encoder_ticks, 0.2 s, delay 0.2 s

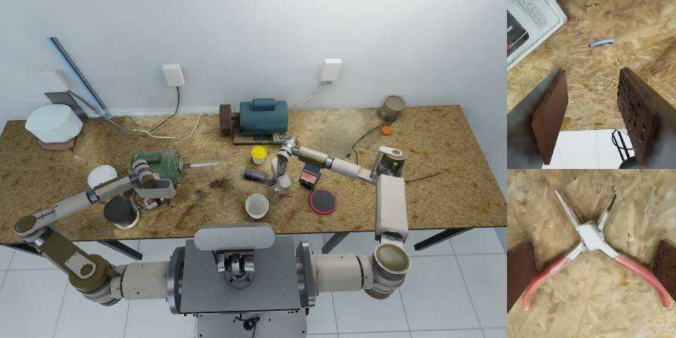R joints -19 70 -77 74 80 -47, 462 -160 17, 1 0 -100, 96 27 1, 83. L joints 13 32 -117 -83 86 -56, 376 368 93, -8 0 -100, -6 -100 0, 34. Camera -100 -39 1272, 47 0 -88, -3 -100 -2
1835,2847,1168,2885,2957,1515,83,2199,2413,722,1108,3023,1412,34

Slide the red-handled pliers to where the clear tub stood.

1832,2847,1170,2883,2955,1513,84,2199,2413,722,1108,3023,1412,34
